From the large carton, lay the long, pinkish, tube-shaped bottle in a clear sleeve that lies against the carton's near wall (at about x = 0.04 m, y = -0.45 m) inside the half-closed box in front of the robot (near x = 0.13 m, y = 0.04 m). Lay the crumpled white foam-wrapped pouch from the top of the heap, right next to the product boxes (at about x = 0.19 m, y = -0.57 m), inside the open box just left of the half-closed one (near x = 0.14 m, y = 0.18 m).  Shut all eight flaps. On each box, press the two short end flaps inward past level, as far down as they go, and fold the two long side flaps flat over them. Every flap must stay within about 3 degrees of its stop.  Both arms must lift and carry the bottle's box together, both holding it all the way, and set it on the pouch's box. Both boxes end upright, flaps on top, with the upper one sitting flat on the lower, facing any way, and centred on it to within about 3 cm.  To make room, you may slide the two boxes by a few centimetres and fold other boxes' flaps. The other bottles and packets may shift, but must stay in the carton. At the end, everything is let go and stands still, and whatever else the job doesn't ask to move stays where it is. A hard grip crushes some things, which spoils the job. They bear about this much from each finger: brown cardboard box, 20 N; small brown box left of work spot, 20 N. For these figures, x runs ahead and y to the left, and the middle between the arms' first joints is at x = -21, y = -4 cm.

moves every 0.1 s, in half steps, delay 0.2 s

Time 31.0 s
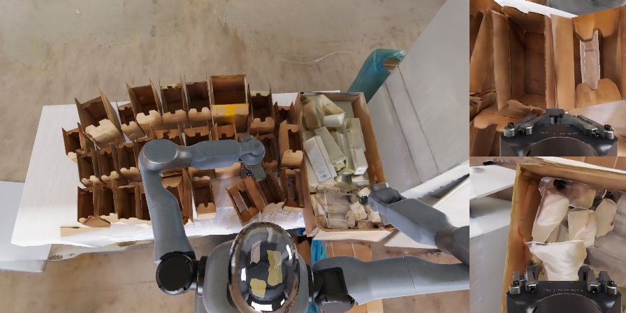C567 R649811327527592528408533479059e642669252 L522820355507600503407508464000e436710331

R484490499500502504500 L500514502
R466482496500506510500 L502528502
R454478492499506516500 L496530498498500504500
R449478490499506518500e482468495 L494524496498500506500
R444470491499510520500e476462493 L482508491495500514500
R433466489499510522500 L469496483489500523500
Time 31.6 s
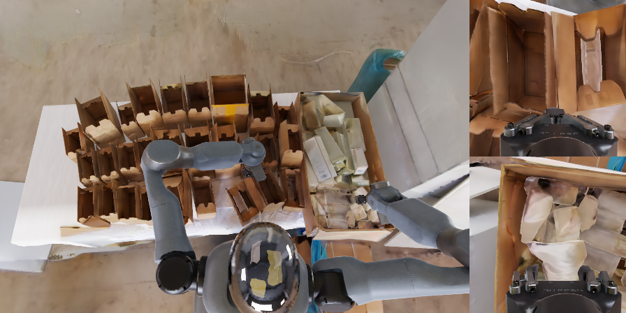C567 R641806327518594528404524483059e640666250 L522825355506600503407506465000e438712331

R429466489499510524500 L467496474493518514500
R427468489499510524500 L469500469498538504500
R428468491499510524500e477470489 L466508452502526496500
R425470489499510524500e476468493 L469514441506508490500
R428476493499506522500 L465524440502502494500
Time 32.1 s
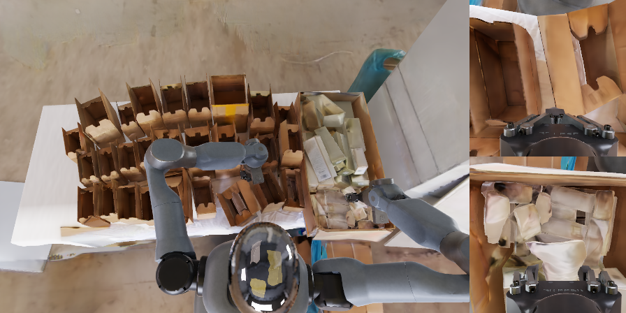C567 R622798324499597526400501493058e636659246 L516825348498600499402498480000e438711331

R422482496499504524500 L469532441
R418484502499504522500 L476538465
R416488502501504522500e498498508 L479544477
R416494502501500522500e499500514 L471516473496500504500
R418498502499500520500 L456486464492500508500
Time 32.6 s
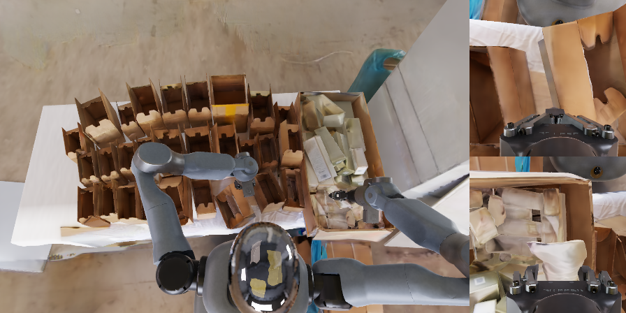C567 R602792324481595527402481499058e635657245 L513829341504600504402505482000e429711328

R416498506499500522500 L448462458492500508500
R416500504499500522500 L462444466
R416498504499502522500 L456440468
R416498504499500522500 L442450457
R418500504499500522500 L442468455
